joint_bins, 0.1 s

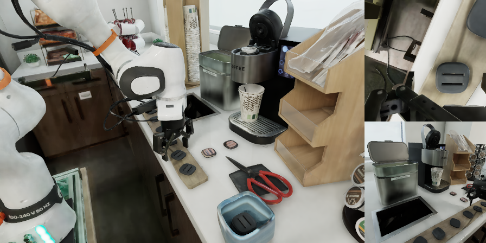R joints -30 -6 33 -155 8 150 66, 399 16 24, -3 1 -100, 94 34 -2, 84. Camera 206 -551 478, 32 81 -49, 91 -42 -9

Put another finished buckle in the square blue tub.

127 128 129 128 128 129 128 255
